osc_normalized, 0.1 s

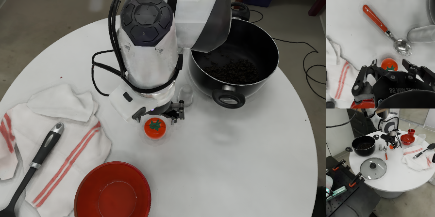R 676 -57 23, -1 0 -100, 10 99 0, 88. Camera 903 -43 549, -45 1 -89, 2 100 0

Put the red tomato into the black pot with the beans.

[0.000, 0.000, 0.000, 0.000, 0.000, 0.000, -1.00]
